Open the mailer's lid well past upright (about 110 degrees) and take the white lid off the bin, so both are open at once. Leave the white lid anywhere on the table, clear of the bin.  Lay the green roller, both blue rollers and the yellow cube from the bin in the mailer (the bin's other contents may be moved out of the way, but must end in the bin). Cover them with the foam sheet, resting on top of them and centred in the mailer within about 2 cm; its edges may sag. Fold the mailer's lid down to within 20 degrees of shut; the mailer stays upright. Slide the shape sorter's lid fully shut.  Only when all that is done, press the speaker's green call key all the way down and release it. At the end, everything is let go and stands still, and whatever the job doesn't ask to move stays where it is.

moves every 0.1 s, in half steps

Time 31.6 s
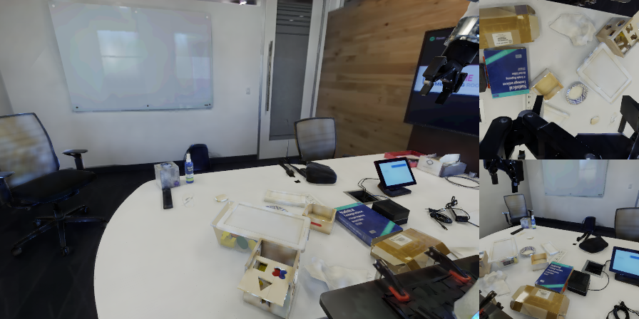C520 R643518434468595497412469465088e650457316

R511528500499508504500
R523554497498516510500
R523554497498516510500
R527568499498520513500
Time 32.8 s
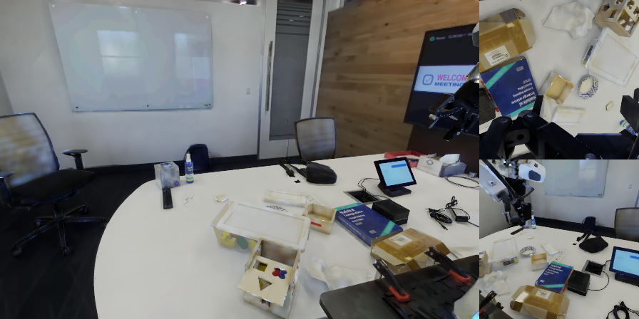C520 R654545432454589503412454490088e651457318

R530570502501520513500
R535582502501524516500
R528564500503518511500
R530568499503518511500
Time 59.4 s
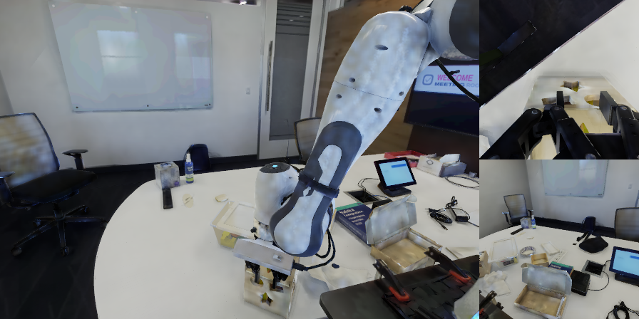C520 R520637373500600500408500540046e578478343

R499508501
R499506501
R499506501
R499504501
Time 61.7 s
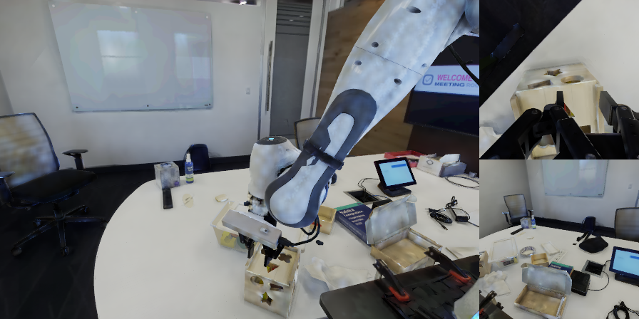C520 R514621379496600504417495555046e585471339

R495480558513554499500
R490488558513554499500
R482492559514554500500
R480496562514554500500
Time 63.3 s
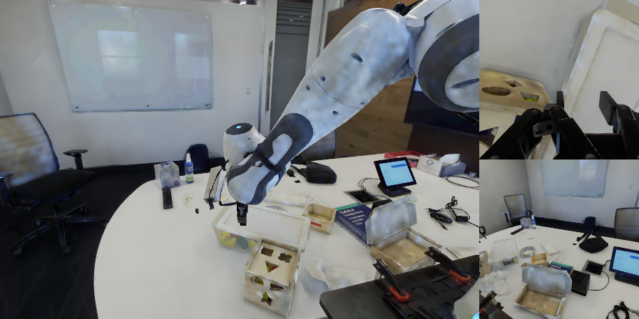C520 R504616420505596528507471596046e569488334

R481496532508534500500e466550471
R483494528508534500500e468550467
R483492525508530500500
R484496513507520499500
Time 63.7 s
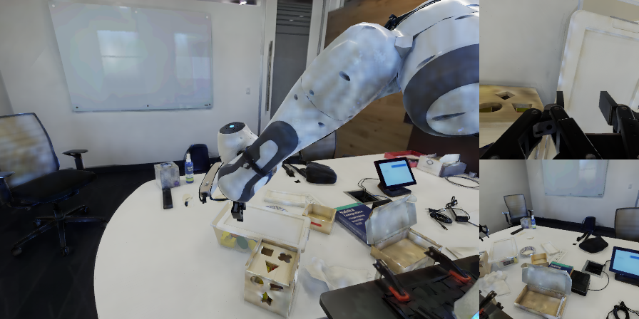C520 R502616425509595530520469593046e566493332

R487496510506518500500
R490496510506518500500e479538470
R491492511504520501500e479542467
R490492513506518500500
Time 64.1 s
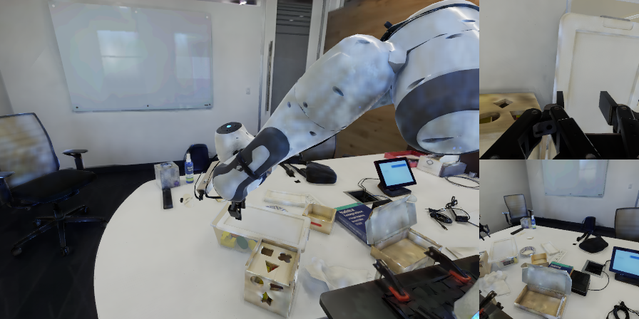C520 R501616427510595531528468590046e563498330

R487494513506516497500
R489496508504512499500
R491494503503510500500e487530479
R493494499501508499500e492522480
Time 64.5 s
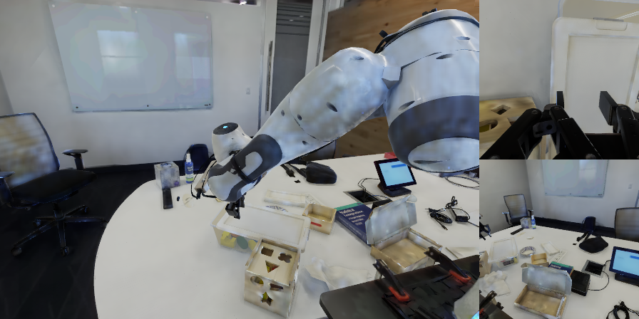C520 R500616430511594532532466588046e561502328

R494492494
R494492491
R496492493
R497492494
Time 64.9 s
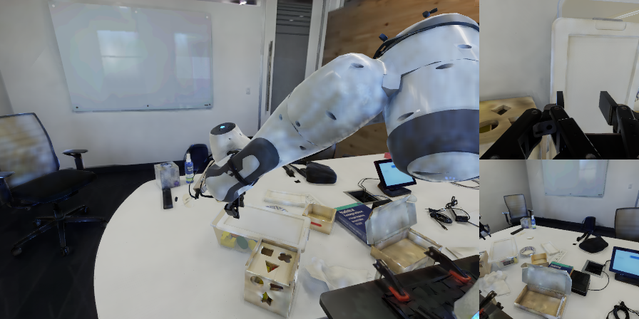C520 R500616429513594532532465588046e561503326

R499496496
hold
hold
hold
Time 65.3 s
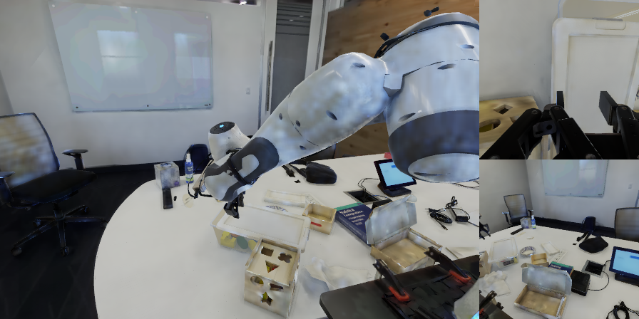C520 R500615429513594532533466588046e561503326

hold
hold
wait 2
R517522497
R537546495
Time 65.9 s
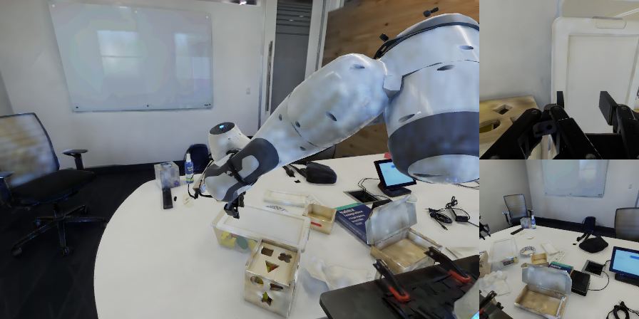C520 R501616429514594532534466588046e560504326

R554568492
R561578491e492526480
R557576492503498503500e492528477
R542554495503496503500
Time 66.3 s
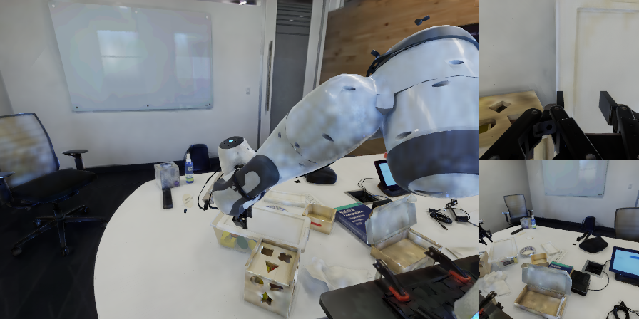C520 R508627427515594530536466587046e559508324

R533544496503494503500
R524538496503494503500
R520534497501494504500e497512494
R517528497500494503500
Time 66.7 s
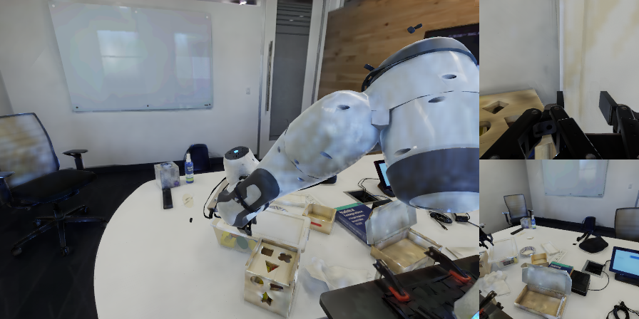C520 R512633426515594531537466586046e558511322

R513526499500492503500
R510524499503492503500
R507522499503492503500
R507522499503492503500
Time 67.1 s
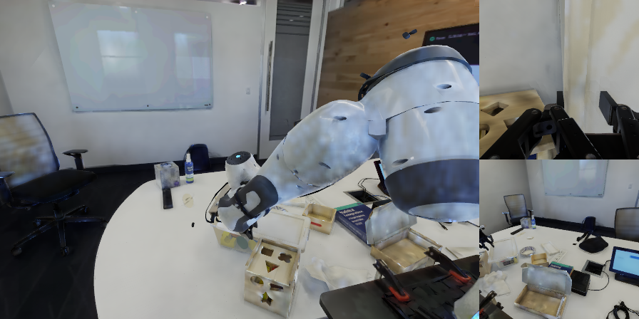C520 R513636426515594531536465586046e558513322

R508522500500494503500
R508522500500494503500e497512494
R507516501500494503500e497510494
R506510503501494501500
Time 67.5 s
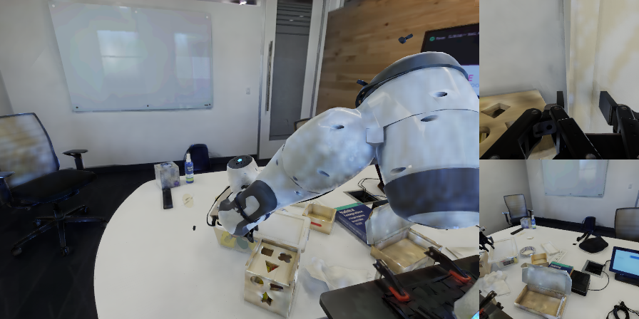C520 R514639425515594530537466587046e557515321

R504504504501492501500
R501500504503492503500
R501498507503494503500
R501496507503494503500
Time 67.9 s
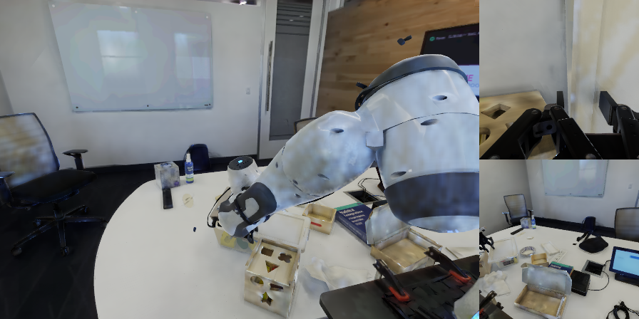C520 R513639425514594531536466587046e557516321

R506498506
R506500503
R506500500
R501500496
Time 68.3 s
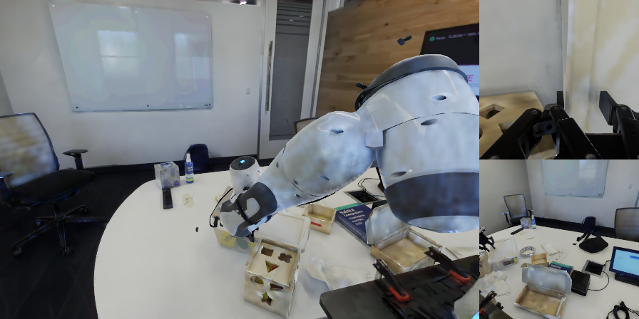C520 R514639427513594532534465587046e557516321

R500500494
R499500493
R499500493
R499500496
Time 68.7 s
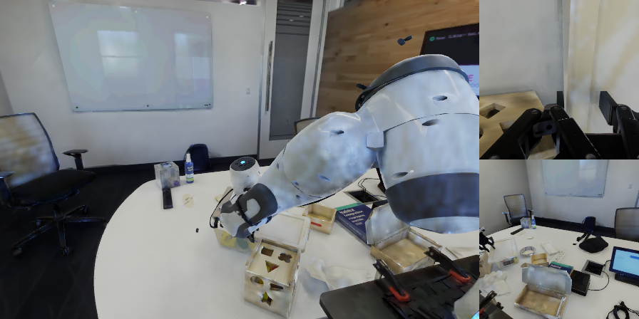C520 R514639426513594533534465587046e557516321

hold
hold
hold
R499498499499500499460
R499498499499500499460
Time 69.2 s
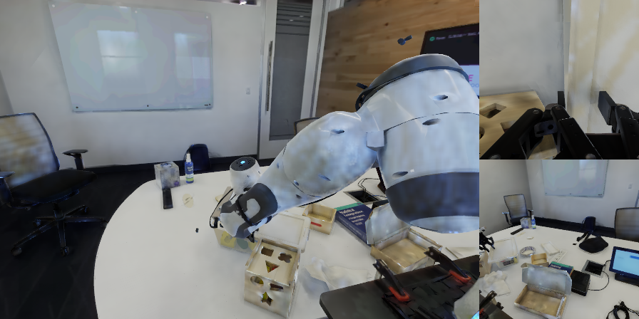C520 R514639426513594532534465587040e557516321

R500500497499500499460
R501500499499500499465
R501500499499500499472
R501500499499500499472
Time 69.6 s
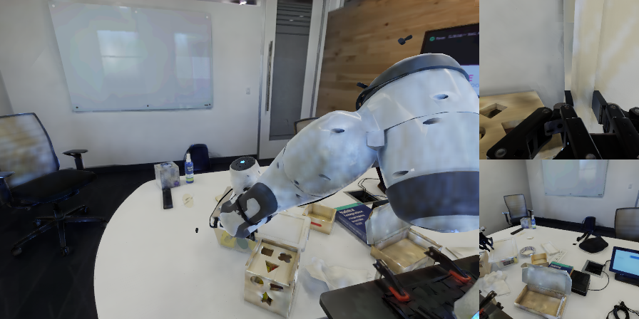C520 R514639426513594532534465587028e557516321

R501500499499500499472
hold
hold
hold
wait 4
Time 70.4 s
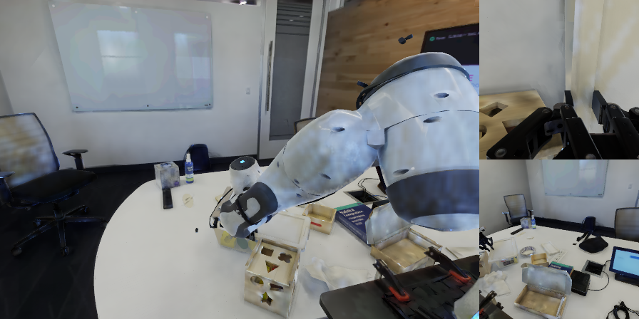C520 R514639426513594532534466588028e557515321

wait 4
R500490503
R499478501
R500454503
R501432504
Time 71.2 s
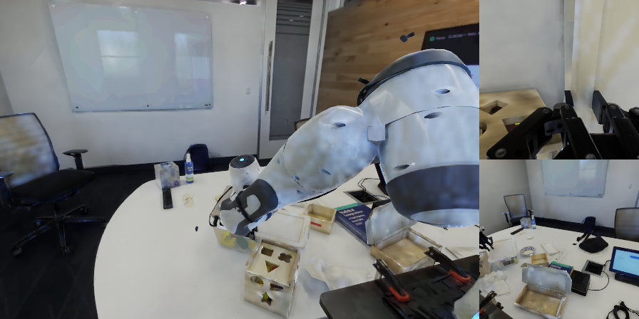C520 R514637426513594531534466588028e558513321

R493402499501494501490
R485382487501488501490
R462400461501472501490
R447428440500460500490
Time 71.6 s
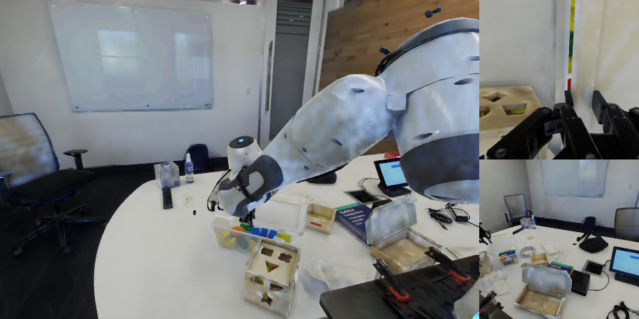C520 R511624427511594532530466589028e560506320

R457460444501464499490
R454480447504460499490
R445490450506456500490
R455492466507464501490
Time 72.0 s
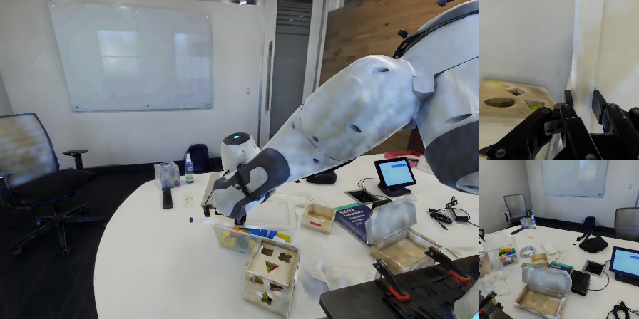C520 R502620417505595531510468594028e563502316

R445492461507460501490
R437490456506454503490
R445490464506462503490
R435490457504460504490
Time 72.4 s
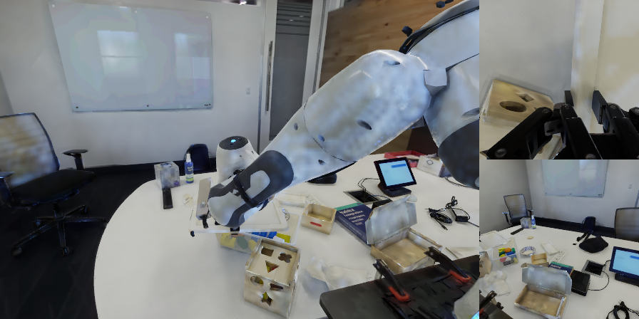C520 R496621411500595532494468595028e564501315

R428490453506454503490
R440490464506462503490
R434492458504460504490
R428494455504454504490
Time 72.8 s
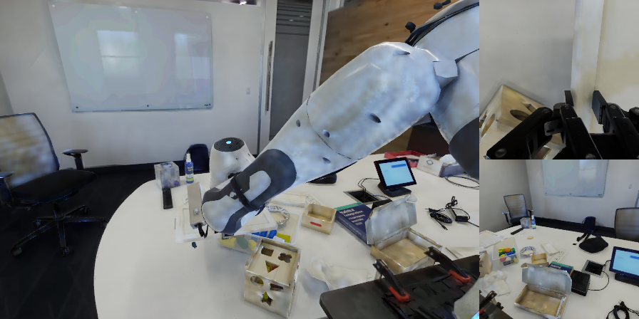C520 R487620403493595531474468591028e565499315

R441496465504462504490
R435498463504460504490
R430498460506456503490
R441500471506464503490
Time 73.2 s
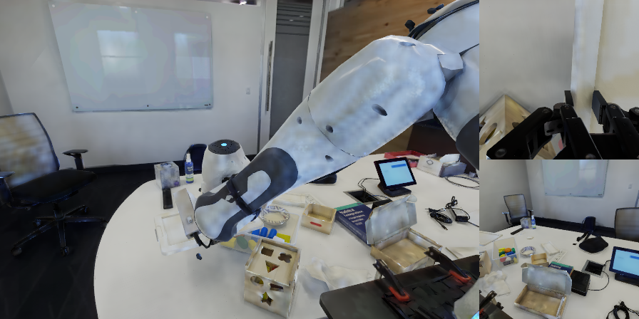C520 R479619396486595529456468584028e565498315

R437502464503460503490
R433504460503456503490
R445504470503464503490
R440508464503462503490
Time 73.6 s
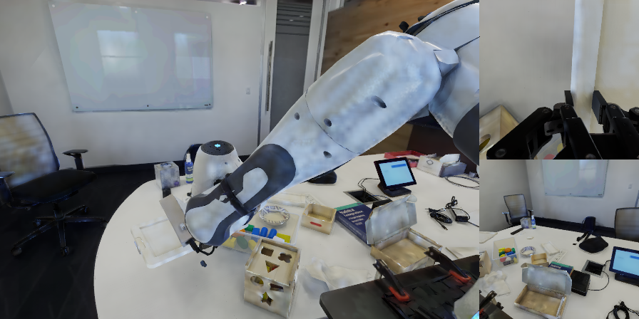C520 R470619390480595525442468574028e565498317

R434514458504456501490
R445518467504464501490
R448538467504466501490
R448560467504464501490
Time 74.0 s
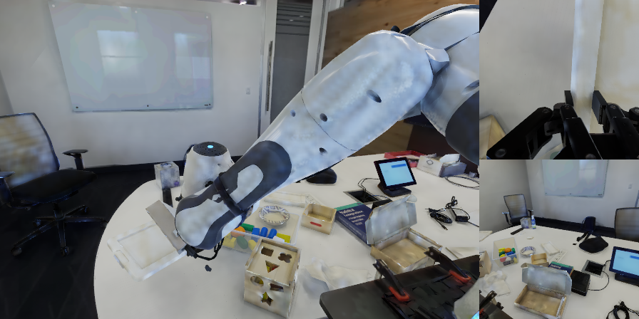C520 R462619383475595521429467563028e564498320

R451572470504466501490
R461594483506474500490
R472614494507482499490
R480630503508488500490
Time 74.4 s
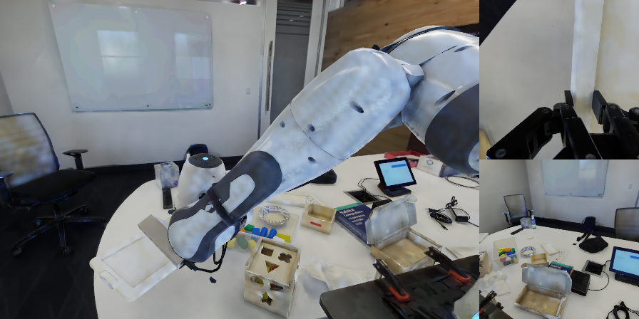C520 R457626378472595516422468554029e561503324

R486616506508492500490
R490620507508494500490
R493622507506496500490
R493630507
